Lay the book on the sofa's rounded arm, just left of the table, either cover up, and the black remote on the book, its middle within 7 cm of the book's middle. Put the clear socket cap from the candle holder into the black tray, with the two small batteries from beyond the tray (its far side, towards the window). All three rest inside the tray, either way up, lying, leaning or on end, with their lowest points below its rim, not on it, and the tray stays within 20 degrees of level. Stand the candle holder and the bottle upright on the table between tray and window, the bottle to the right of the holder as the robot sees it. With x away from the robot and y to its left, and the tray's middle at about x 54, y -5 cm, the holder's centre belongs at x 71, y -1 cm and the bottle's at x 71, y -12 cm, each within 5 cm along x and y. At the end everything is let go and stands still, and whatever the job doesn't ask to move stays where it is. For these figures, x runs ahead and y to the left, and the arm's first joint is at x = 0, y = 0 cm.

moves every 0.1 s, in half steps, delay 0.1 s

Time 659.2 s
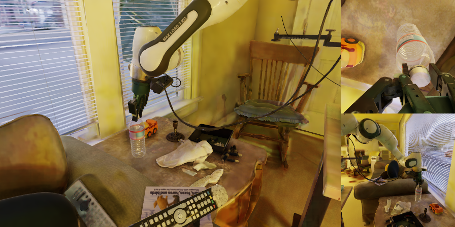C524 R464596449480598507469500405030e574479405

R496498499500500500471
R499498499499500499471
R501498499499500499471
hold
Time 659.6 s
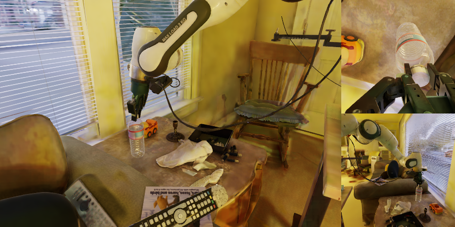C524 R463596449480598507469500405029e574480405

R503498497
R503498497
R503498497
R504480498
R504460498
R511430502
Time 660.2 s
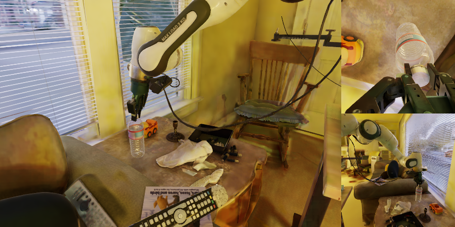C524 R463596449480598506469500405029e574479406

R519402506
R530374508
R544358507
R553366504
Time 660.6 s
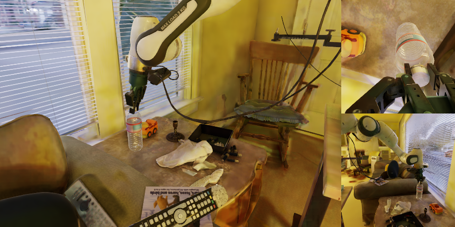C524 R462584451479598506469499405029e576473405

R555380501
R551418494
R545452492
R538476491
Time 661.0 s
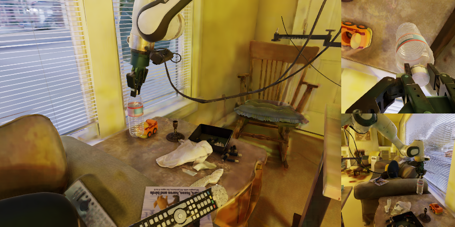C524 R464570452479598505469498405029e579463405

R532488494
R527488494
R522484496
R521482497
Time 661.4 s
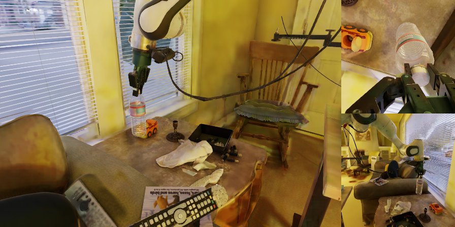C524 R466570451480598505469498405029e580460404

R520490499
R517500502
R513510503
R504512504
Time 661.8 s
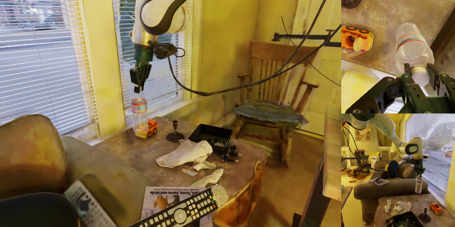C524 R469568451481598505469499405029e581457403

R499510504
R493506502
R492502501
R492502501
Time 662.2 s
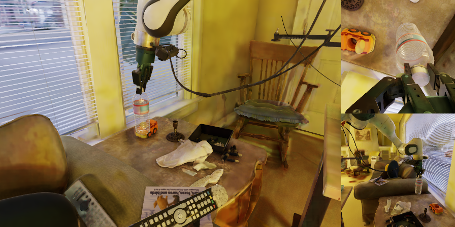C524 R469568451481598506470500405029e581457403

R492502501
R493502502
R493502502
R493502502
R493502502
R493502502
R495504503
R496504502
R499504501
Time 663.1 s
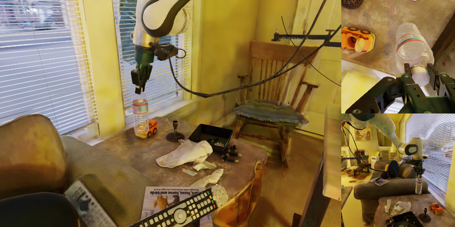C524 R468568451480598506469500405029e581457403

hold
hold
hold
hold
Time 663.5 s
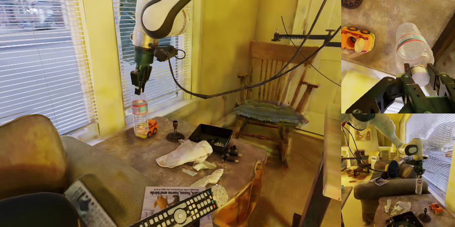C524 R468569451480598507469500405029e581458403

hold
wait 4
R520492520
R536484540
R556478560
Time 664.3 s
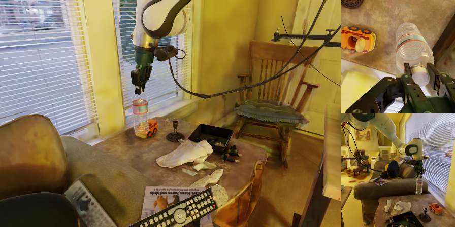C524 R470569455480598507468500405029e581457405

R569472569
R578468566
R582470562500498500490
R581472556
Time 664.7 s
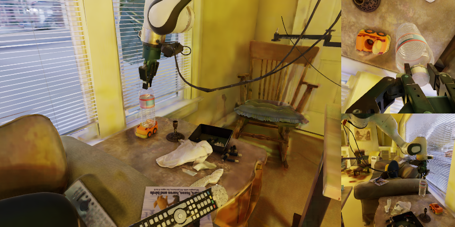C524 R477566466481598507466501406029e584455409

R580476552499500501490
R580480555499500501490
R580482557500502503490
R577484558500504503490
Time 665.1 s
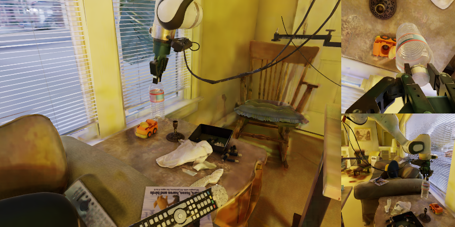C524 R486565476483598508464501407029e588451413

R577486558499504504490
R577488558499506504490
R574490555499506504490
R573490556498506506490
